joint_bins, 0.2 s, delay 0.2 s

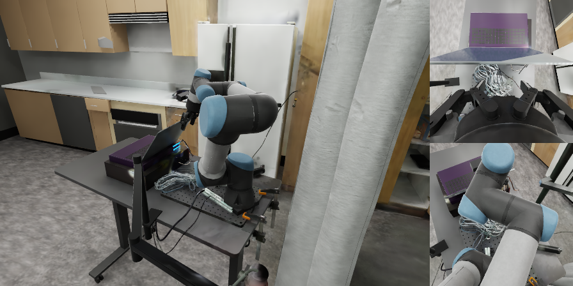R joints -204 -126 128 -104 -74 -51, 347 63 307, 30 16 -94, 47 -88 1, 85. Camera -703 661 746, 73 -54 -41, -59 -80 0

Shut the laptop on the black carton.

135 135 123 124 126 136 48
